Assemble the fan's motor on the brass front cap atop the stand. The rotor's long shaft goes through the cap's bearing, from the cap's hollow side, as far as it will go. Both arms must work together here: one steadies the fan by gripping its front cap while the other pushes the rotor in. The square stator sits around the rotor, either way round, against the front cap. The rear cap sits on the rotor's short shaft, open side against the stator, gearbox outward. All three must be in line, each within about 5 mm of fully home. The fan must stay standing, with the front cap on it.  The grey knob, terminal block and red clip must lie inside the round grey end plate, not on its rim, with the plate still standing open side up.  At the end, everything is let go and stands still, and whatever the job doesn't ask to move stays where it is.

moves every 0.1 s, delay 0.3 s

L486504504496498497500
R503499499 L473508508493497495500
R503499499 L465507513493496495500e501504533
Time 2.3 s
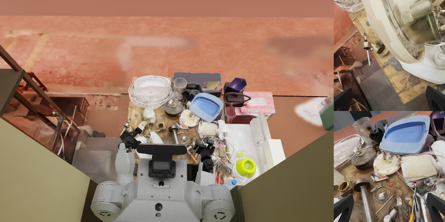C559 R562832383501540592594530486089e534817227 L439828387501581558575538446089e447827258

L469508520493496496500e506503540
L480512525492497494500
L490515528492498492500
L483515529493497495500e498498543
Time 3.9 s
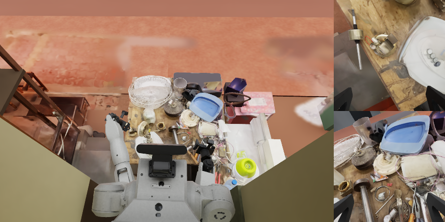C559 R562832383501540592594530486089e534817227 L416857424524596517587487453089e444819316

L488525520
L485525515
L488516509
L488514504
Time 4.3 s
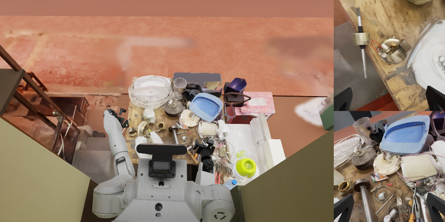C559 R562832383501540592594530486089e534817227 L410867433526596512588482455089e442813328

L486513503
L485513502e497493509
L487510502e498494508
L491508503
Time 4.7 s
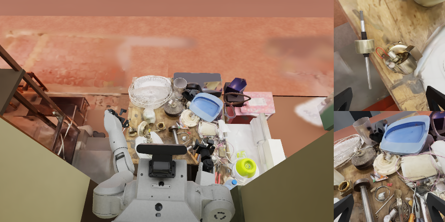C559 R562832383501540592594530486089e534817227 L408875435527596511587481455089e440809333

L495506503
L493506501
L492506501
L492506501
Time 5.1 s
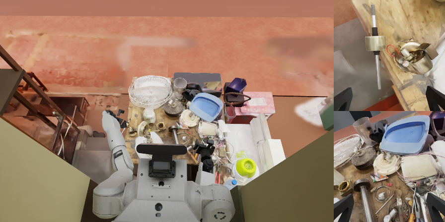C559 R562832383501540592594530486089e534817227 L404878436526596511588481456089e439807336

L492506501
L492503500
L493500499
L494499499
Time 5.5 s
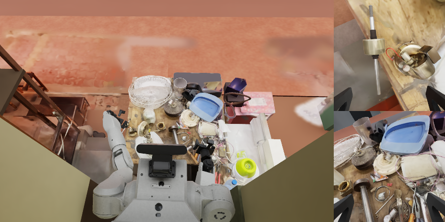C559 R562832383501540592594530486089e534817227 L404881437527596511587480455089e439806337

L494500499
L495500499
L494499499
L495500499
L497500499
hold
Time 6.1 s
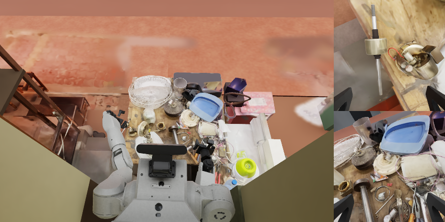C559 R562832383501540592594530486089e534817227 L403881437526596511587481456089e438806338

hold
hold
L501515502500499500460
L501530503500497500460
L504538503500497499460
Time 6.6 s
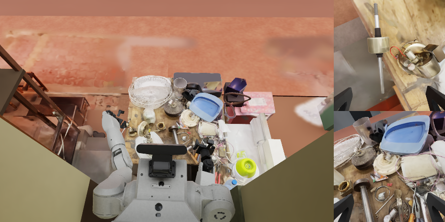C559 R562832383501540592594530486089e534817227 L402881437526596511588481456089e437805338

L504536502500498499468
L503535503499499499484
L501521503499500499495
L499511504
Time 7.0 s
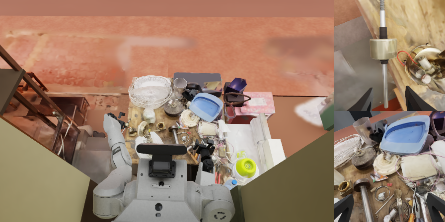C559 R562832383501540592594530486089e534817227 L403895438525596512589482459027e435802342

L497510504
L499509503
L500506501
L501502501501500500479e497497502
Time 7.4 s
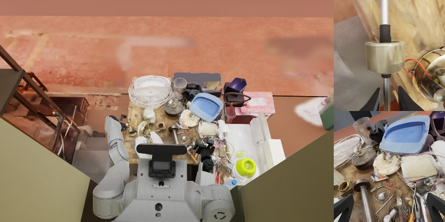C559 R562832383501540592594530486089e534817227 L403903438525596512589482459021e431796348

L500499502501500500479e501501499
L500499502501500501492
L502500501500500499493
L504501499499500499493
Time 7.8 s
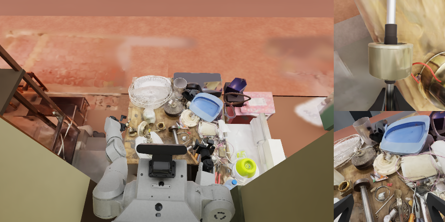C559 R562832383501540592594530486089e534817227 L401905439524596512590483460008e428793350

L503500500500500499493
L503491501503503500493
L501488500503504500493
L501481502507507501493
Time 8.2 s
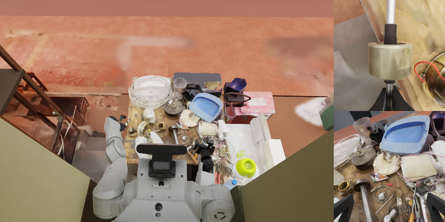C559 R562832383501540592594530486089e534817227 L401905439524596512590483460008e428795348

L507471503509512500493
L509460508513515501493
L510458510514515502493
L512459509514514502493
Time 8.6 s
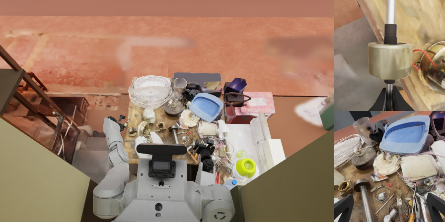C559 R562832383501540592594530486089e534817227 L401898437526595516585485450008e433802341

L516461507513514502493
L521463506513515501493
L524464507514515501493
L525464507514514501493e506512479
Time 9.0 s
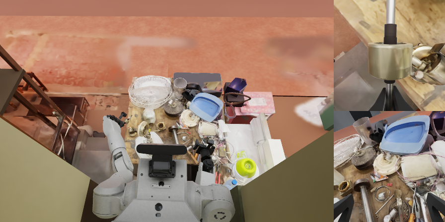C559 R562832383501540592594530486089e534817227 L405883439528592527573498431008e440810332

L526465506514514502493e503512479
L525467503513515502493
L524468503513514502493
L526467504514514502493
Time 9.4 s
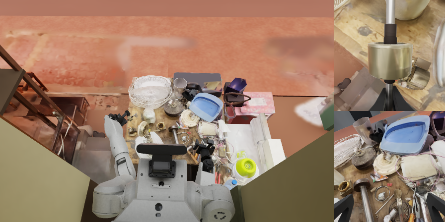C559 R562832383501540592594530486089e534817227 L417870441535587536556512418008e444815324

L529467505514514501493e498507484
L530467505514514501493e495507485
L529469504514514502493
L525468503514513502493
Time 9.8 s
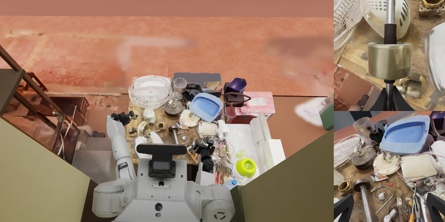C559 R562832383501540592594530486089e534817227 L427858441541581542538527411008e445818317

L525467505515513502493
L529466507515514501493e492503493
L532465509514513501493e491501497
L528464509513512501493
